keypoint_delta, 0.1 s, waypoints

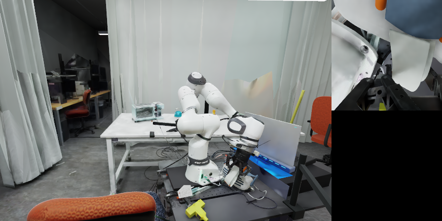R 382 565 804, -32 94 -5, 68 20 -71, 51. Camera 665, 0 22 97, 100 0 0

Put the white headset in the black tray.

R528499481526506444479489511
